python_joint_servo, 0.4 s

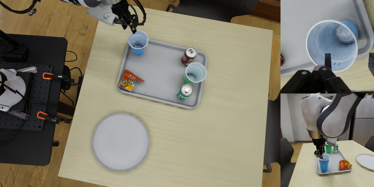R joints 47 22 -12 -125 -34 149 6, 505 292 173, 30 -21 -93, -78 50 -37, 50. Camera 575 -156 985, -1 20 -98, 100 7 1
arm.servo_j([0.817, 0.381, -0.217, -2.187, -0.585, 2.606, 0.099])
arm.gripper.move(0.050)

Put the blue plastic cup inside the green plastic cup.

arm.servo_j([0.824, 0.423, -0.229, -2.181, -0.602, 2.652, 0.132])
